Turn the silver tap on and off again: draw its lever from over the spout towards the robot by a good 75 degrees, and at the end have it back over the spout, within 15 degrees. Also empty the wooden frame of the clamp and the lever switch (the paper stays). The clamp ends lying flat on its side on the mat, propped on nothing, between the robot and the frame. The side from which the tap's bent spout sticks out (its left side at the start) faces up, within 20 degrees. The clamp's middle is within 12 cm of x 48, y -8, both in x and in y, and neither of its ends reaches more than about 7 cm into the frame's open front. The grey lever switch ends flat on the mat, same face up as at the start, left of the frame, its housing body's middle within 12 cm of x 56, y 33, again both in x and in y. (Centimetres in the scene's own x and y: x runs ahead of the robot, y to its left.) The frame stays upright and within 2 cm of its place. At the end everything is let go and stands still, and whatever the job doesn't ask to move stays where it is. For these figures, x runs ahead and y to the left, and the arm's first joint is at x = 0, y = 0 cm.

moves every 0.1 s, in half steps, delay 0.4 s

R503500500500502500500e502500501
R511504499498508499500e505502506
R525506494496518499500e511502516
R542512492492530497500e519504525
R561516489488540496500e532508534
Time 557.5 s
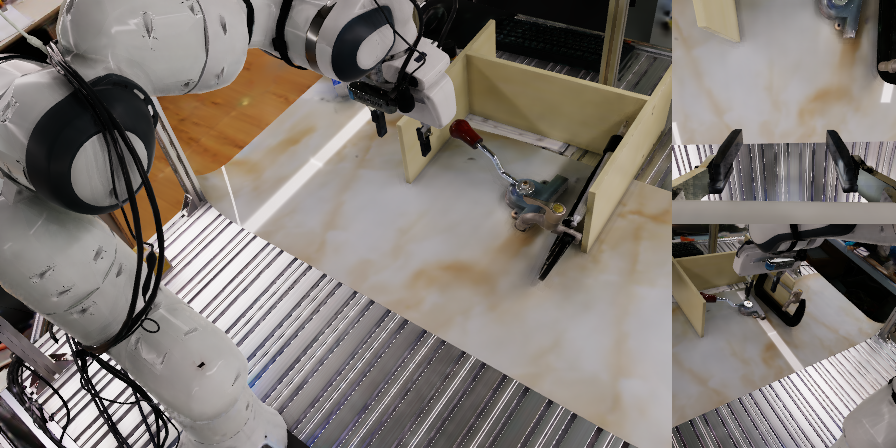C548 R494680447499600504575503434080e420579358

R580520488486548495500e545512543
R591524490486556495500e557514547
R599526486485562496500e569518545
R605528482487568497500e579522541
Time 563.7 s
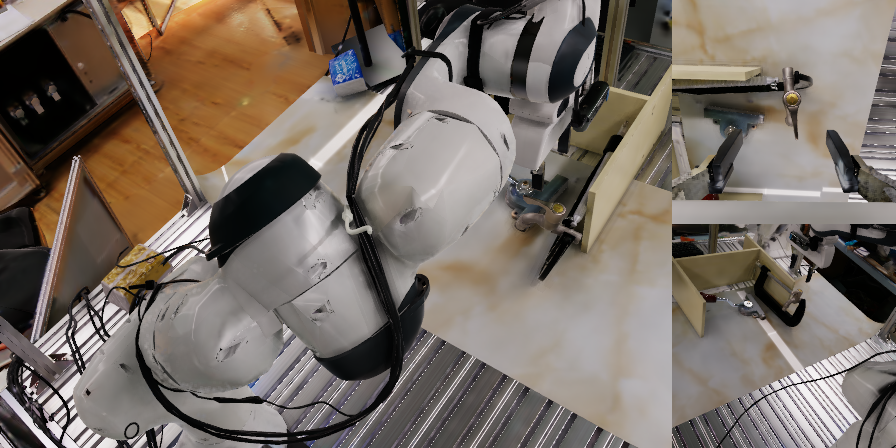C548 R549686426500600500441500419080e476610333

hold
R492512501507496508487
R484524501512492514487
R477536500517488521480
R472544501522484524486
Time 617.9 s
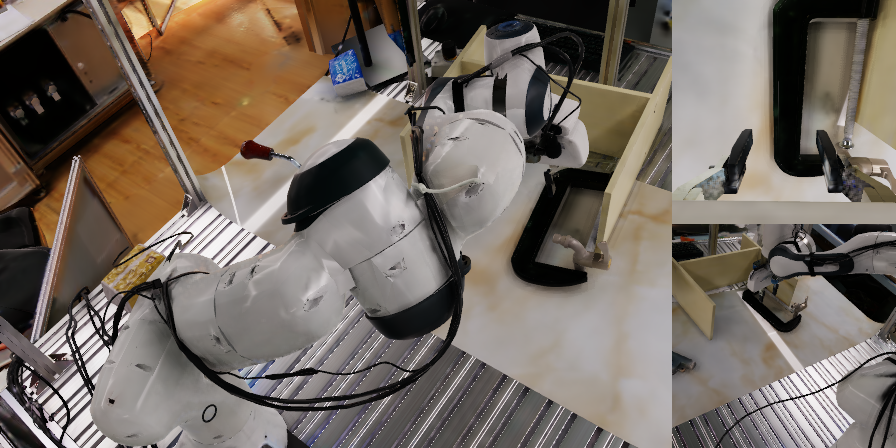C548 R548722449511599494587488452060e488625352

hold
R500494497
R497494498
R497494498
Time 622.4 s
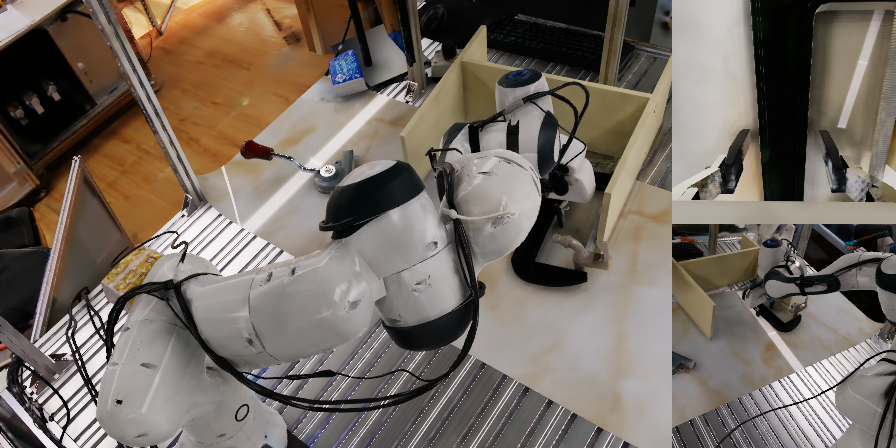C548 R553745450512599494586487450064e493639356

R496494495
R498496493
R498496493498502499460
R498498493498502499460
R495500494498502499460
R498500493497502500460
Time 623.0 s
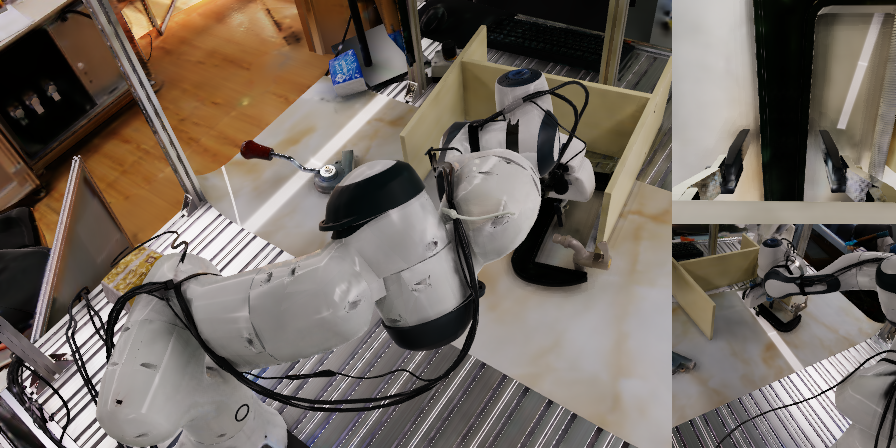C548 R553745450512599494586487451064e493639356

R498500493497502500460
R498500493497502500460
R498500493
R498500493
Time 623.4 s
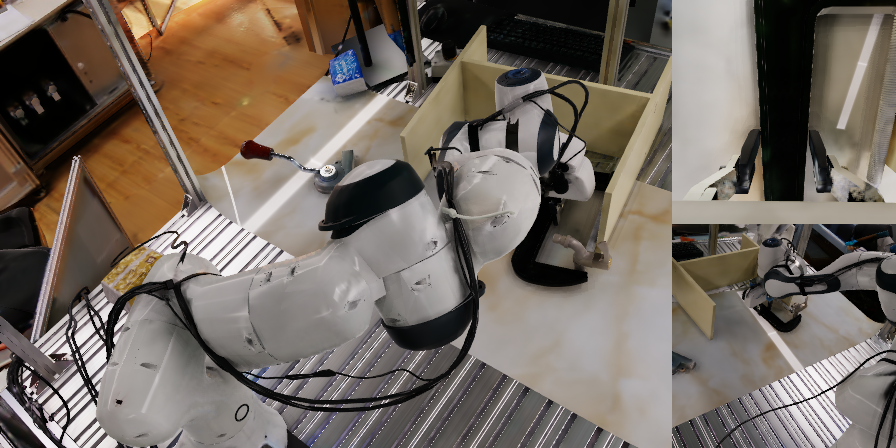C548 R553745450512599494586487451045e493639356

R498500493
R498500493
R498500493
R499500494
R498500496
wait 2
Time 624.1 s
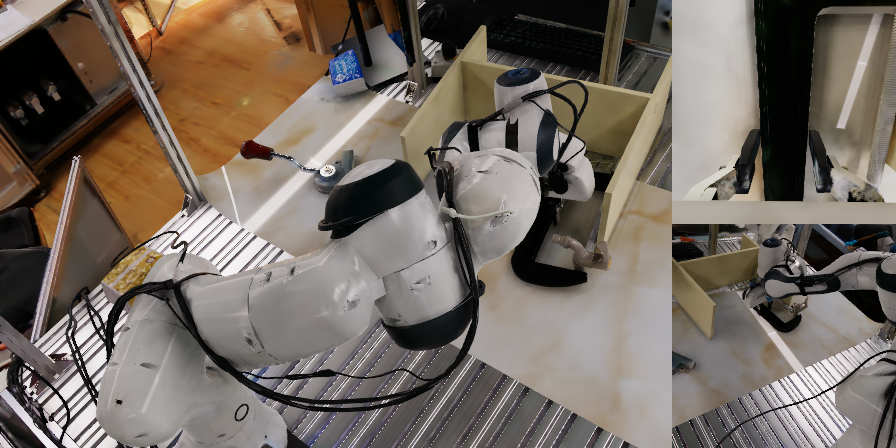C548 R553745450512599493586486451045e493639356

R496494499
R493486500
R489478501
R486472505
R485464506
R486456512
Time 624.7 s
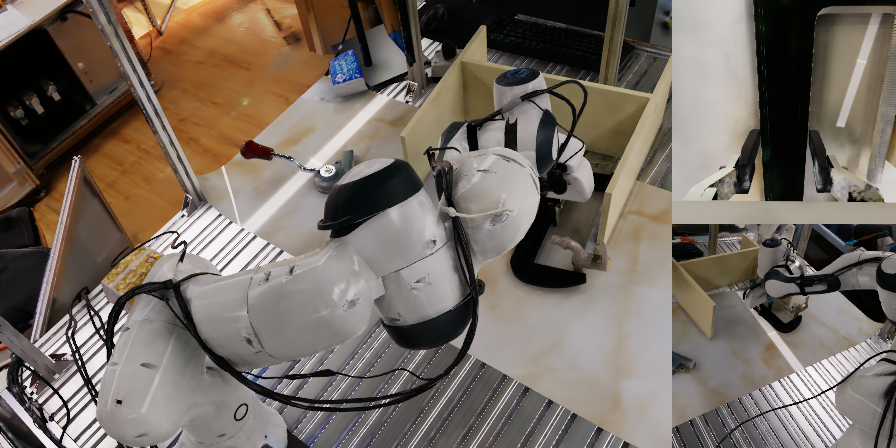C548 R552745449512599492586486450045e492638356

R488450516
R490442520507498498490
R496442525507498498490
R502442527508500496490
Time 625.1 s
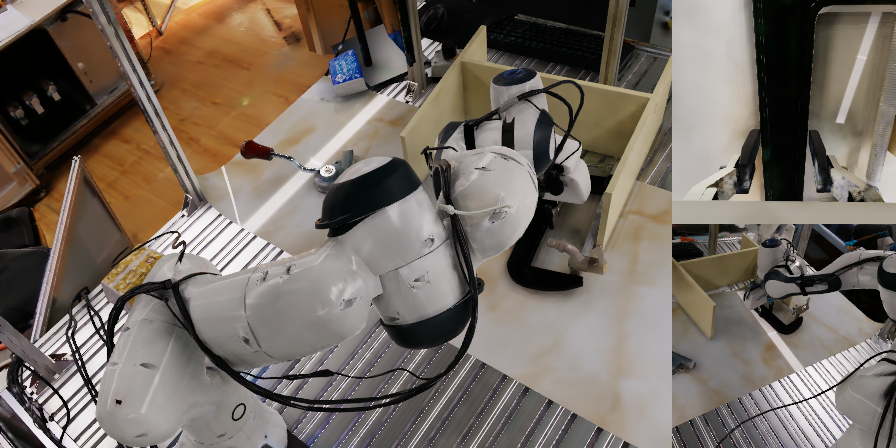C548 R550745447511599490586486450045e492637356

R509442527508500496490
R512442530509500495490
R514442528509500495490
R514442528509500495490
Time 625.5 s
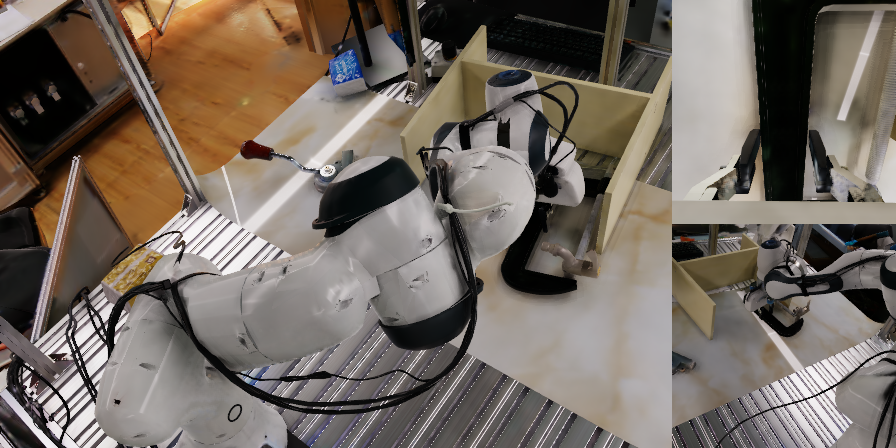C548 R547745446510599489586486451045e492636355

R515446527508498493490
R516454522505498494490
R513470513504498495460
R508492503501498498469
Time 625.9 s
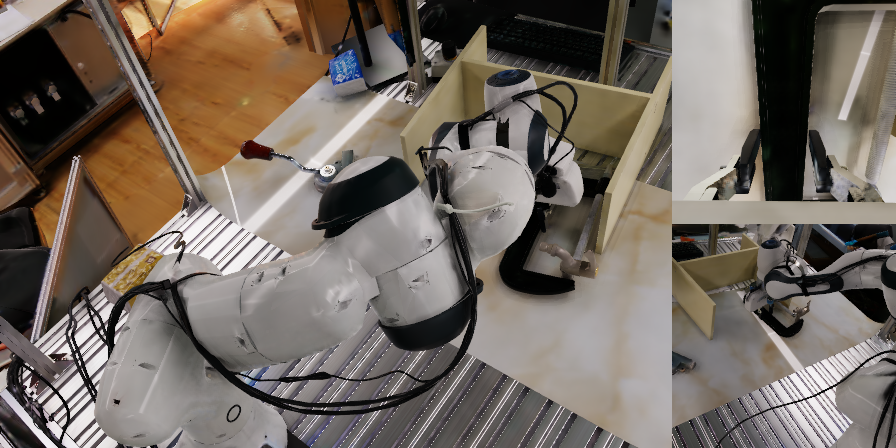C548 R547743447509599491586487450044e491635354

R494532495499500504490
R482558494500500510500
R500500500500500500500
R500500500500500500500
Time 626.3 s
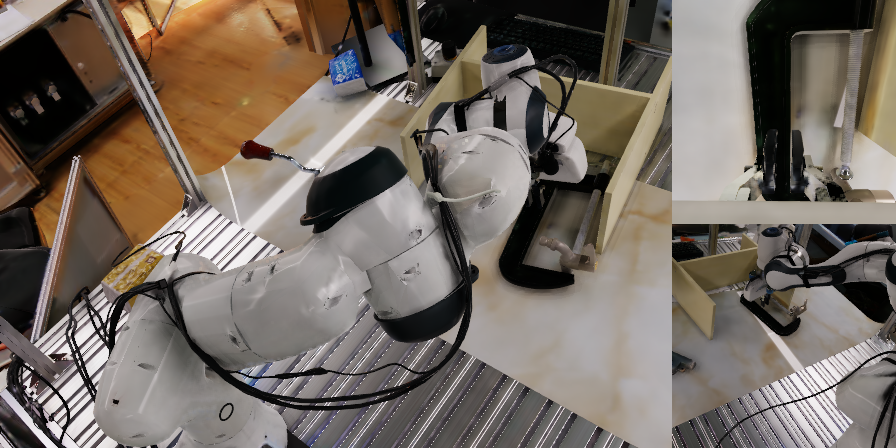C548 R551730451516598493585482451000e490631354

R505488506
R505490504
R506492502
R506492502
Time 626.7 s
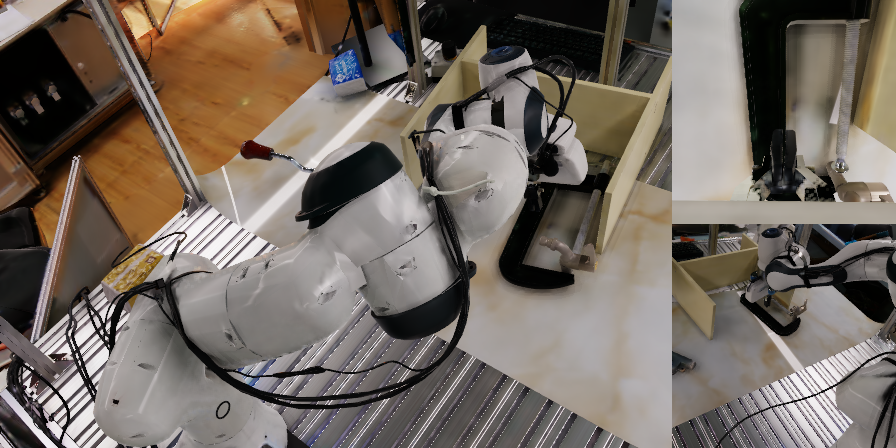C548 R549733448515598491586482451000e490629354

R506492502
R506492502
R506492502
R506492502
R504494501
R504498501
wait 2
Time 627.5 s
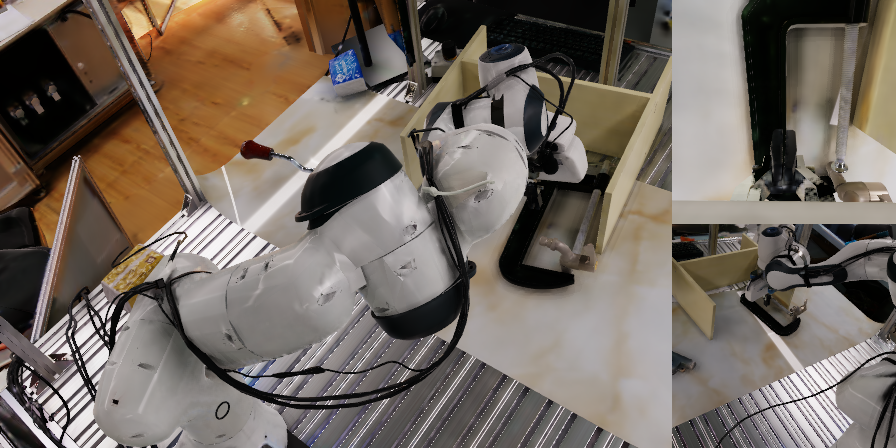C548 R549732449515598491585483451000e489629354

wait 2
R499504502502500501514
R498508503502500504513
R496510502505500506523
R493514502505500509515
R490516503506498512521
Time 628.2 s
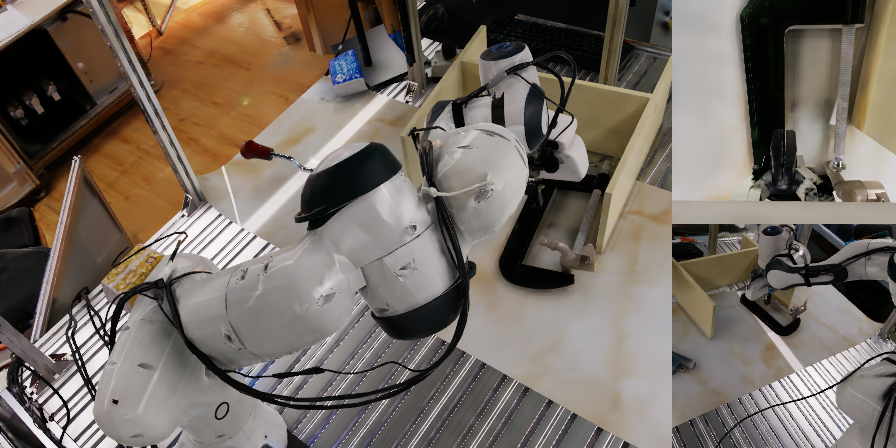C548 R550731449515598491585482451004e489629354

R486520505509498515514
R484522508509498517520
R481524508511498519514
R479526511513498520519
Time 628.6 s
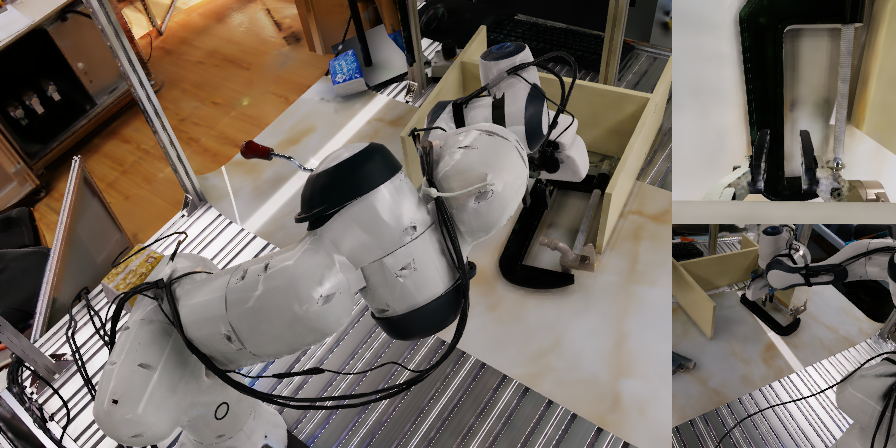C548 R550731448515598491585482451034e490629354

R479528514514498521513
R482536514513498520507
R485542516512498517500
R487536517512500514500
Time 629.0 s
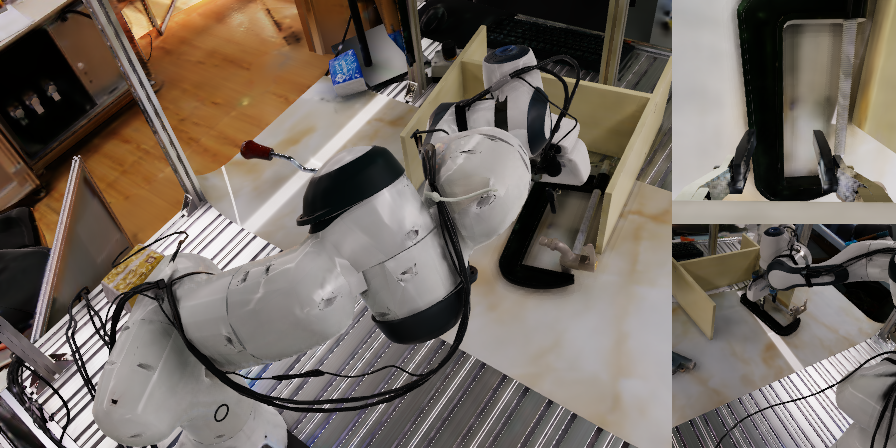C548 R550733447513599492586484451059e490630353

R489538517510500513500
R492538517510498510500
R495538514508498509500
R495534514508498509500
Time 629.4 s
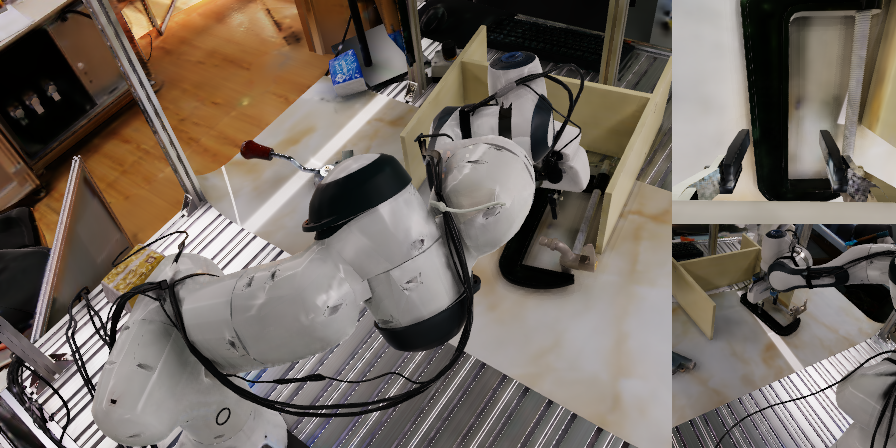C548 R548736447509599493586488451066e491632352

R496534515507498508500
R498534516508498506500
R498532516508498506500
R498532516506498505500
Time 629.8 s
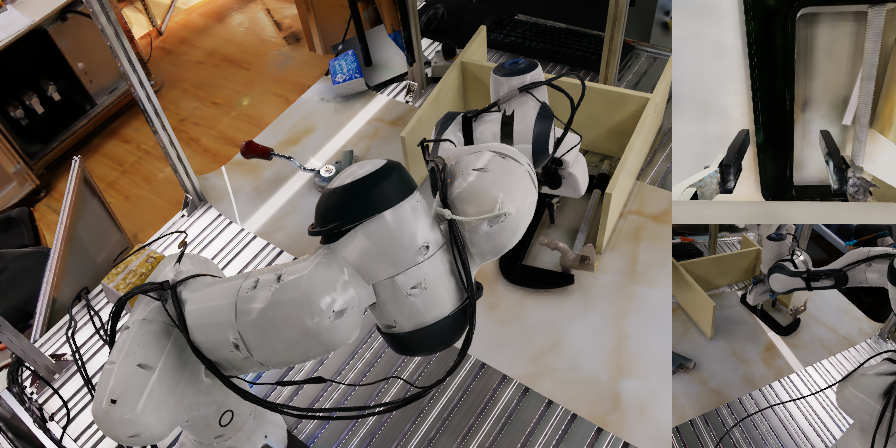C548 R548739447508600494586490450066e491634352

R498530516506496505500
R499526517506496505500
R501524518506496505500
R501522518505498504500
